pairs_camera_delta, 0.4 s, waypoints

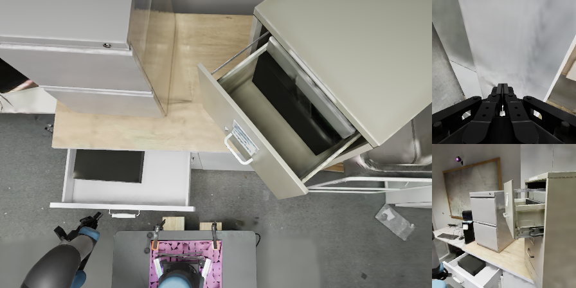R -507 310 1461, 52 -63 58, 2 -67 -74, 1. Camera 1414, 0 -20 -98

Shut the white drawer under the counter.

position x=+0 y=-15 z=+4 rotation rx=+0.1 ry=+0.1 rz=+0.0 grip=-1
